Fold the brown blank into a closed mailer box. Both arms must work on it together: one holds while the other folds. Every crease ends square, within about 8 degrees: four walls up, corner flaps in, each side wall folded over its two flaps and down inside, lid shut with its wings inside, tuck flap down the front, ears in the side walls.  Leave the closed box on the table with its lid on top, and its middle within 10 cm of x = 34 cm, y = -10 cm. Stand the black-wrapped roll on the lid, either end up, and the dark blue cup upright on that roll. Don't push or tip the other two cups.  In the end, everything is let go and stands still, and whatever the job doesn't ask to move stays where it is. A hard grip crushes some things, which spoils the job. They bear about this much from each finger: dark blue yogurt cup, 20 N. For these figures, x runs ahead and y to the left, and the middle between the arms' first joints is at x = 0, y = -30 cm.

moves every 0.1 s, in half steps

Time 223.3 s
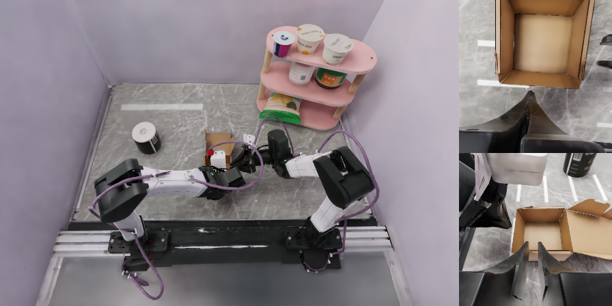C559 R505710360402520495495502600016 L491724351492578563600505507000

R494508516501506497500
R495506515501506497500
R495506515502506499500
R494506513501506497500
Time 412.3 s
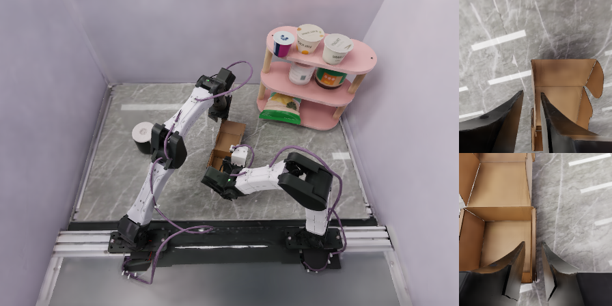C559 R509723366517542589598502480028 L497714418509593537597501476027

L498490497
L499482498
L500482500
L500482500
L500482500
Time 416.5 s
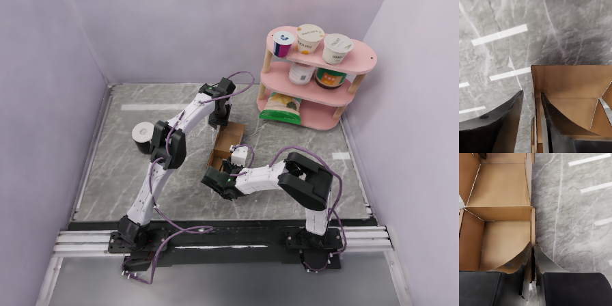C559 R509723366517542589598502480006 L496726417506594534597502476027

L506464517512500492500
L505464516510500494500
L505464516511500495486
L504464514510500494486
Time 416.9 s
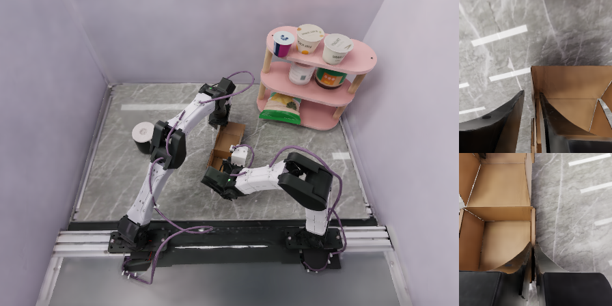C559 R509723366517542589598502480006 L497726418506594534597502476019

L504464514510500494489
L503466512508500495500
L503468508507500496500
L502474506505500497500
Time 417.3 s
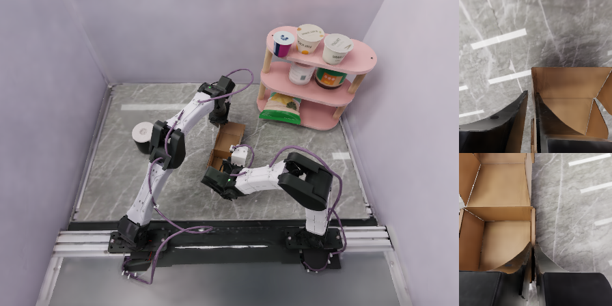C559 R509723366517542589598502480006 L497723419508593537597501476013

L502484503503500498486
L502492503502500499486
L501496502502500499493
hold
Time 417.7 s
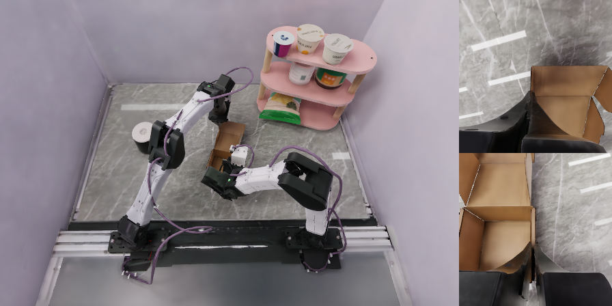C559 R509723366517542589598502480006 L497721419508592538597501476000

hold
hold
hold
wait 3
L502504499
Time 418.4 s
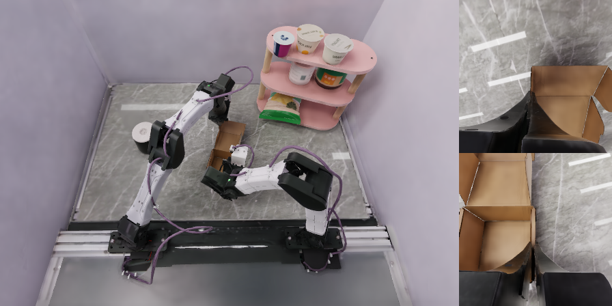C559 R509723366517542589598502480006 L497720420509592538597501476000

L500506500
L502508499
L501508497
L501508497
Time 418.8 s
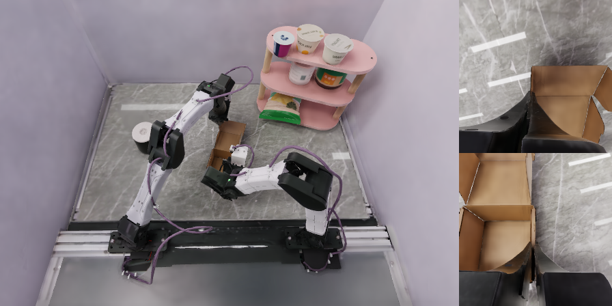C559 R509723366517542589598502480006 L497721420509592539597501476000

L501506497
L500502496
L500502496
hold
hold
hold
L500502496
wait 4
L499492498503500501500
L499482498507502500500
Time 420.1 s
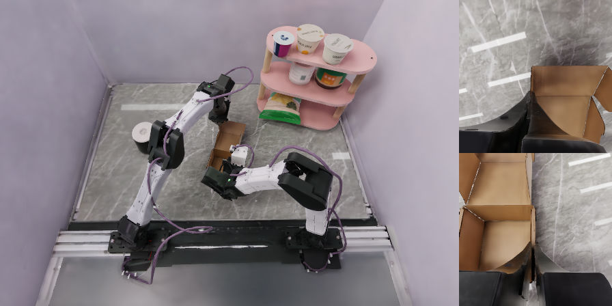C559 R509723366517542589598502480006 L497721420509592539597501476000

L498466497513502499500
L499450498519500497500
L497440499524500497500
L499438498527500497500
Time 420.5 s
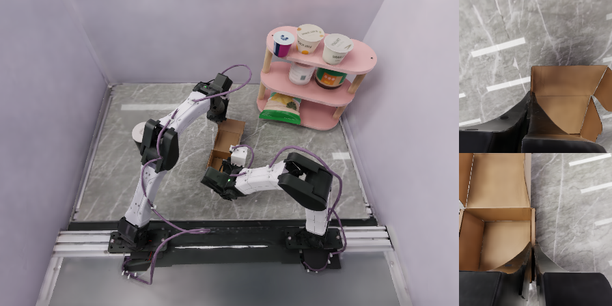C559 R509723366517542589598502480006 L496715418511589545597499476000

L498444494527500497500
L499452491527500497500
L500456488525500498500
L499458487525500498500
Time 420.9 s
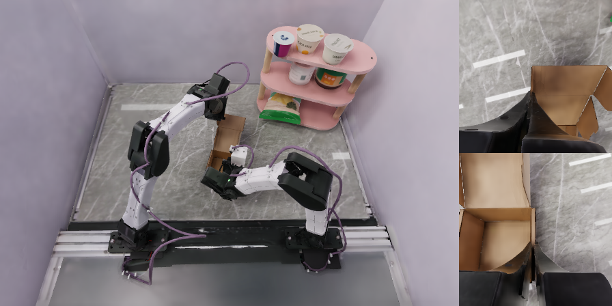C559 R509723366517542589598502480006 L495706416514582555597499477000

L498460485523500499500
L498462482523500499500
L498464478523500499500
L498466478525500498500
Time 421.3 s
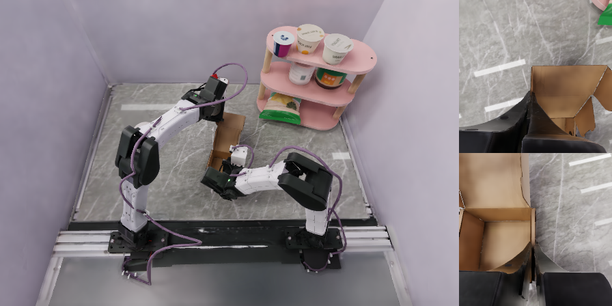C559 R509723366517542589598502480006 L494699411516576563597499476000

L495470474525500498500
L495472474523500499500
L497476473524500501500
L496478472524500501500
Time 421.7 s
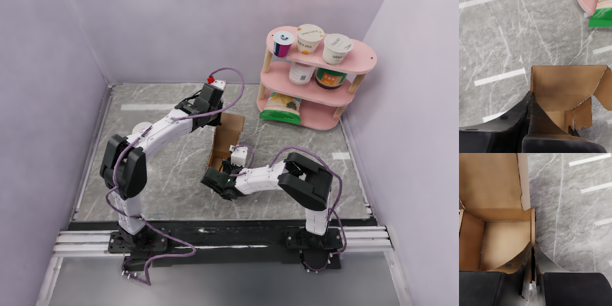C559 R509723366517542589598502480006 L493693405518568571597499476001

L496480472524500501500
L495482470522500500500
L495486470522500500500
L495488470522498500500
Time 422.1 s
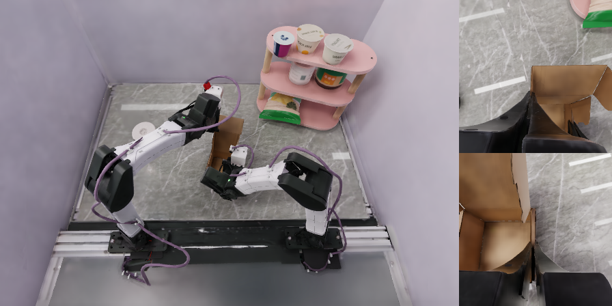C559 R509723366517542589598502480006 L491689398520560577597499476001

L495490470522498500499
L495494474520498501499
L500498488515498502499
L500498493514498503499
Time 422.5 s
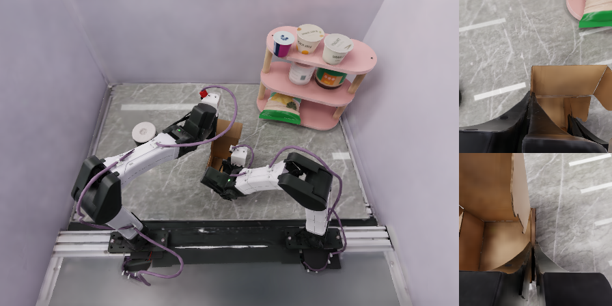C559 R509723366517542589598502480006 L490688392521555581597499476001

L501500497514498503499
L501500494514498503500
L500500493511498502499
L501500494511498502499
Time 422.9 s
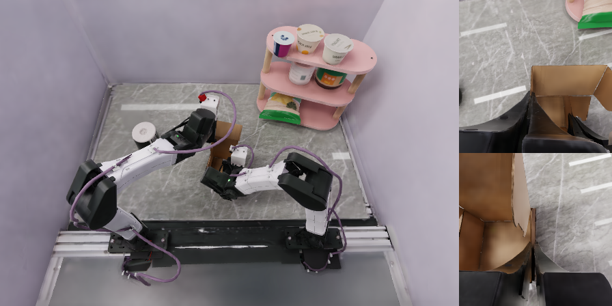C559 R509723366517542589598502480006 L489687390521551583597500476001

L501500494511500502499
L501500497511500502499
L502500503509498504499
L505500508508498505499
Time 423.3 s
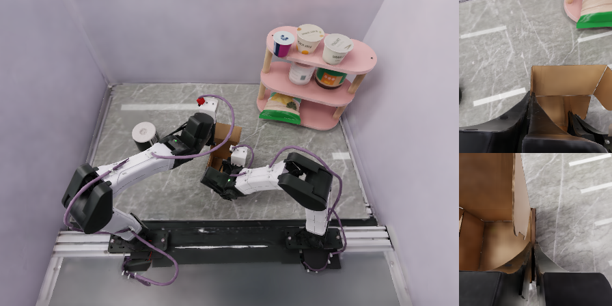C559 R509723366517542589598502480006 L489687388521549584597499476001

L505500511508498505499
L505500511505498504499
L505500511505498504499
L505500511505498504499
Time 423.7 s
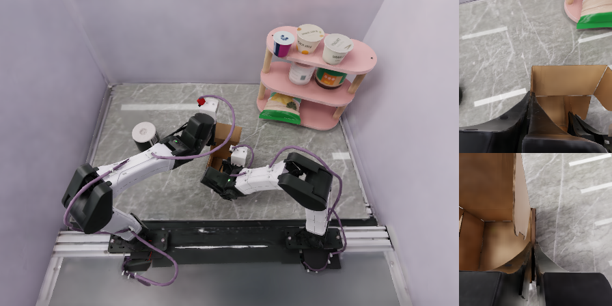C559 R509723366517542589598502480006 L489687388521548585597500476001

L505500511505498504500
L502502511
L501502509
L500502504
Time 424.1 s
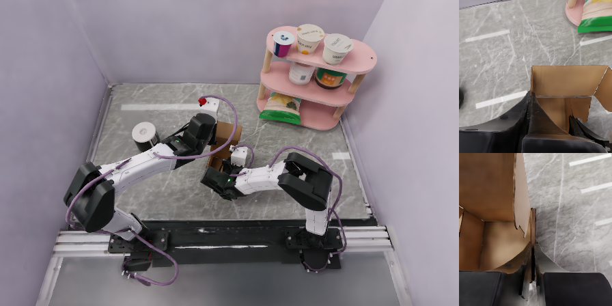C559 R509723366517542589598502480006 L489687389520546586597502477001

hold
hold
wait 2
R502500499500500500514
R502500499500500500513
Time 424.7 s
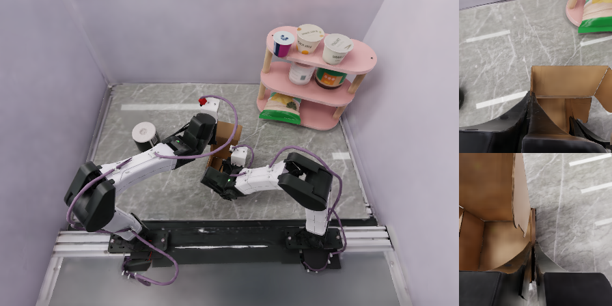C559 R509723366517542589598502480007 L489687389519546587597502477001

R502500499500500500511
hold
hold
hold
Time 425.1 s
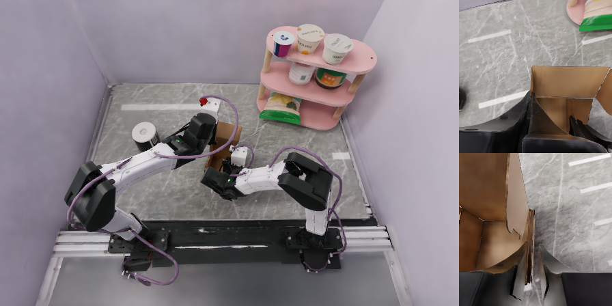C559 R509723366517542589598502480018 L489687389519547586597504477001

hold
R500500500500500500506
R500500500500500500506
R500500500500500500505
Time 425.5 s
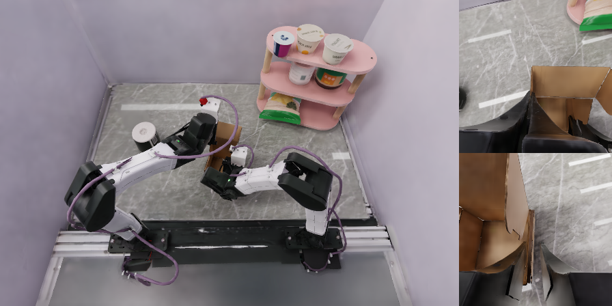C559 R509723366517542589598502480023 L489687389519547586597504477001

hold
hold
hold
hold
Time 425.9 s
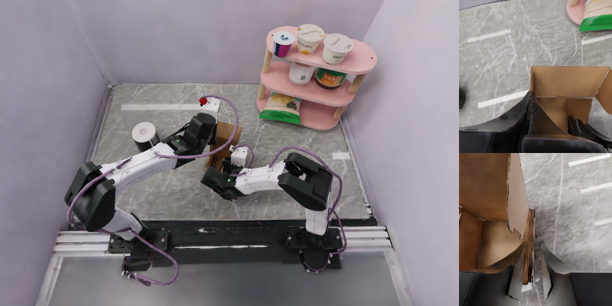C559 R509723366517542589598502480023 L489687389519547586597503477001

hold
R500494496
R500488493
R498480489
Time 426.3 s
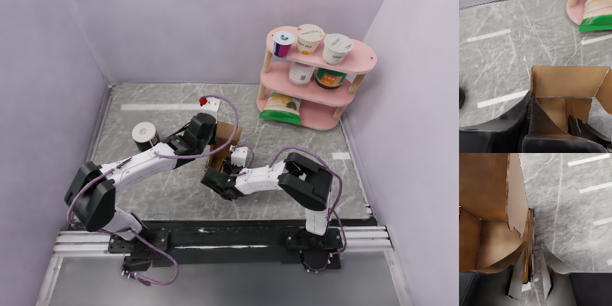C559 R510724365518543589598501480023 L489687389519547586597503477001

R496472486
R491462482
R485452481502498506500
R485446481504500507500
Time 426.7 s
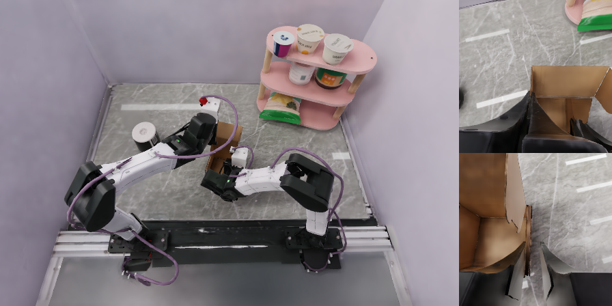C559 R510722363518544588598499480024 L490687389520547586597502476001

R486446483504500507500
R509450480504500507500
R531452478506500506500
R553452478508500505500
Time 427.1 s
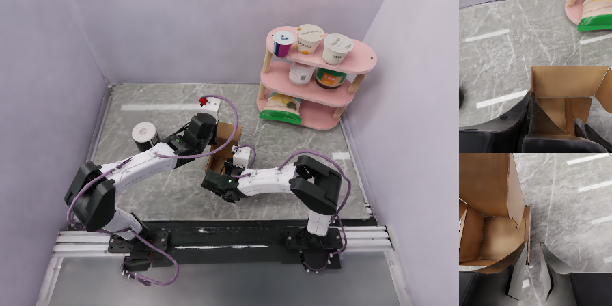C559 R512717360517544588598501480024 L490687389520547586597502476001

R565460475507500503500
R546472483506500501500
R530480491507488500496
R516484499507474500500
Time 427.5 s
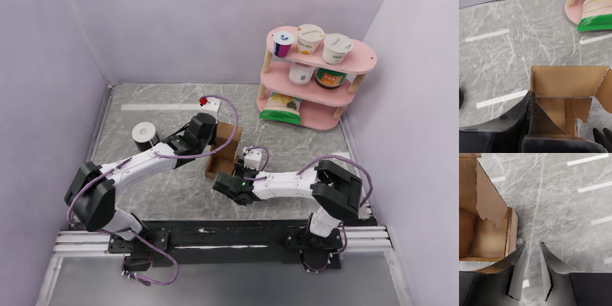C559 R520714357516543589598501482022 L490687389520547586597502476001

R511488502509460499495
R491480513510450505500
R471478518508442509500
R464480521508438509500
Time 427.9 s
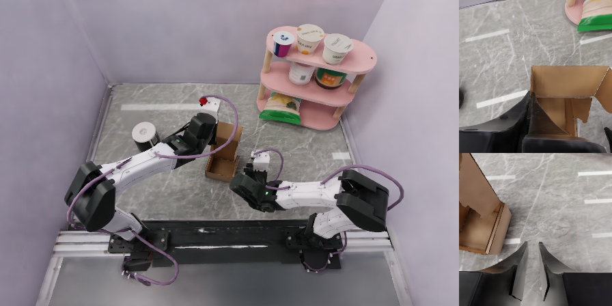C559 R526715356499541591600498502019 L490687389520547586597502476001

R458480520508434509500
R454476517509430511500
R453474516509428511500
R453470511510426512500
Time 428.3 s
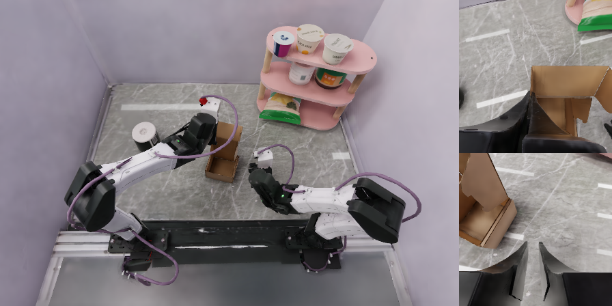C559 R527716358476541588596499526019 L490687389520547586597502476001

R452470510511426514495
R451470505511424514495
R449472506511422514495
R448470505512420516500
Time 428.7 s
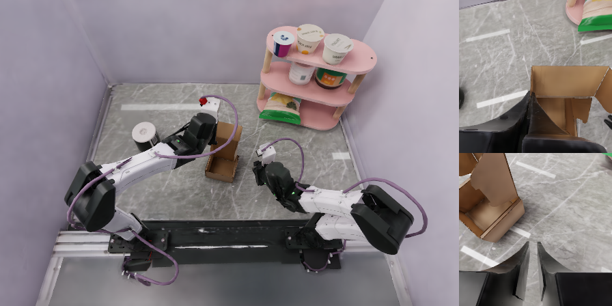C559 R528716361454541579587501550014 L489687389520547586597502477001

R448468505514420517500
R448468500515418516500
R448472497515418516500
R450468496516416518500
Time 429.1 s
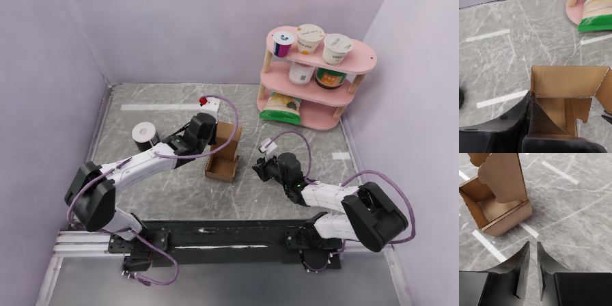C559 R528718363433540563570505571013 L489687389520547586597502477001

R450460499519416519500
R451450505521416522500
R450442508525416524500
R457446506525418524500
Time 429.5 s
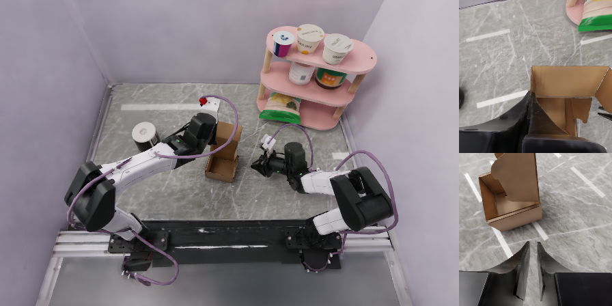C559 R526718366416536541547509588013 L489687389520547586597502477001

R463452498522434519500
R469460489519452514500
R474466481515466512500
R480472484511476510500
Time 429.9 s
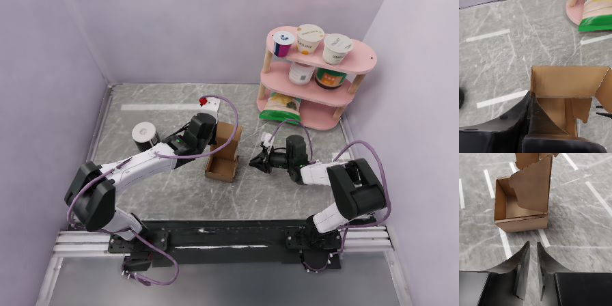C559 R524716367409531528531506595013 L489687389520547586597502477001

R483472492511482510500
R484474494510484508500
R486474497510486508500
R488478500509490506500
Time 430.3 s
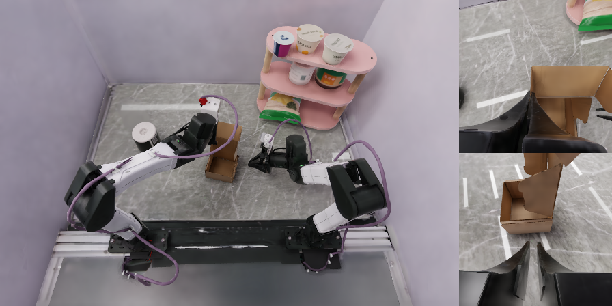C559 R523714366407528523525505597013 L489687389520547586597502477001

R494484502506494506500
R497492502
R499496503
hold
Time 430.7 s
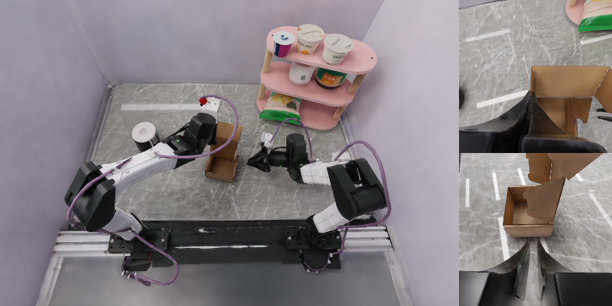C559 R522713366406526521522502598013 L489687389520547586597502477001

hold
R501504502
R501504502
R503504501
R501504502
R501504502
R501504502
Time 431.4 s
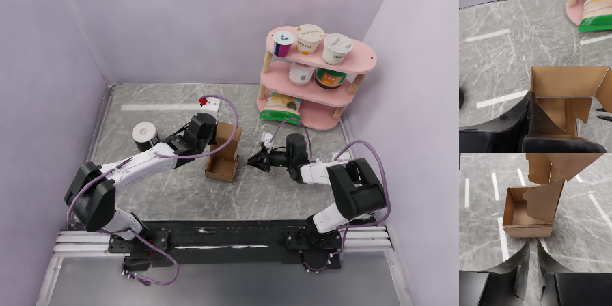C559 R522712366406525521522502598013 L489687389520547586597502477001

R503504501
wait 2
L498500489502502499499
L495502482506502498500
L493502474508500497500
L494502468509500499499
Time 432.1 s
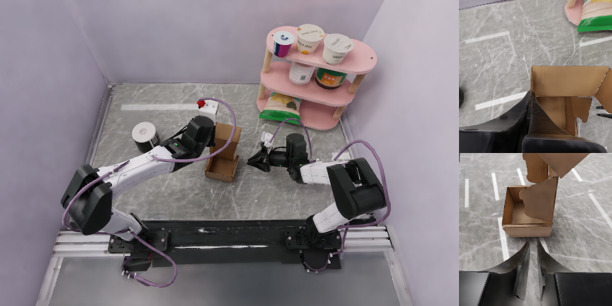C559 R522713366406526521523502597013 L488687387520545587597501476001

L495504465509500499500
L493506467511500498499
L492508465511500498499
L492510465511500498499
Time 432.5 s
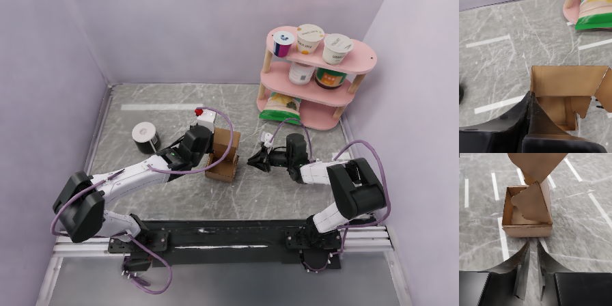C559 R522713366406526521523502597013 L487688381521541589597501476001

L493510467512498500499
L492512469512498500499
L492512469512498500500
L493512471511498498500
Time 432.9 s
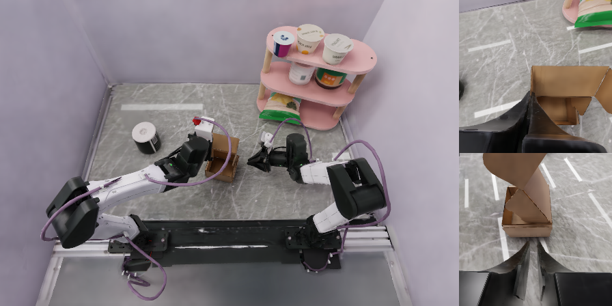C559 R522713366406526521523503597013 L486690376521536591597502476001

L494508480509500499499
L496508483508500497499
L498506485508500497499
L496508483508498497499
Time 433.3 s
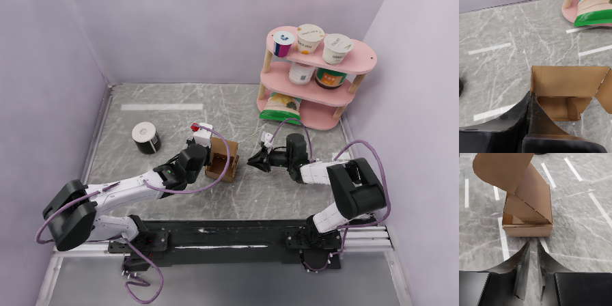C559 R522713366406526521523503597013 L485692373522534592597502476001

L498506485506498498499
L497504488506498498500
L497504488508498497500
L498506485508500497499
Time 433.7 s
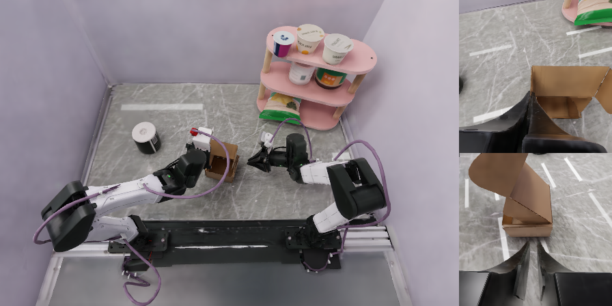C559 R522713366406526521523503597013 L485693372522531592597502476001

L499506487508500497500
L499502491506500498499
L500498496
L501496497
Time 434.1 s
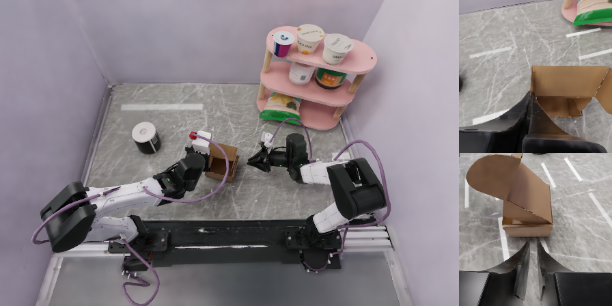C559 R522713366406526521523503597013 L485694370522530593597502476001

L501496497
L501496497
L501496497
L501496497
hold
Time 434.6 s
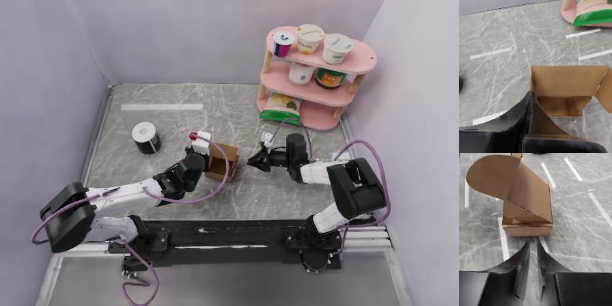C559 R522713366406526521523503597013 L485693370522529593597503476001

hold
hold
hold
hold
L499510491502500499500
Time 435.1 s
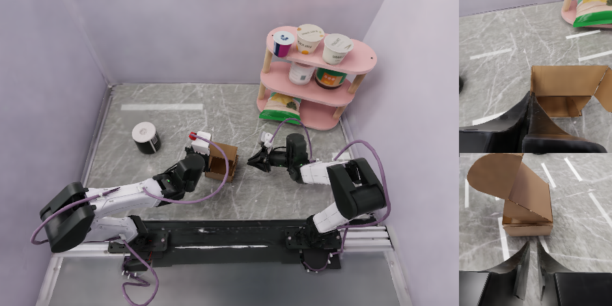C559 R522713366406526521523503597013 L485693370522528593597502477001

L496518483504500500499
L495526477506500498500
L495526477508500497499
L495524482510498496499
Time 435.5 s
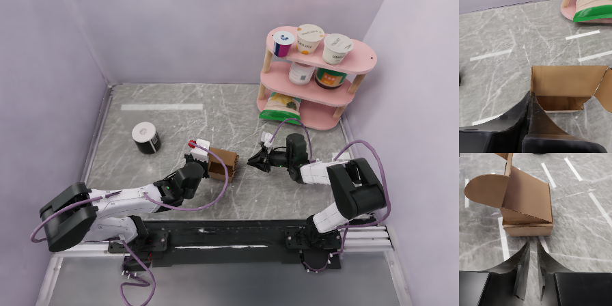C559 R522713366406526521523503597013 L484698366523526594597503476001

L495522484510498496500
L497524488510498496499
L498530489509498499499
L498536489507498500500
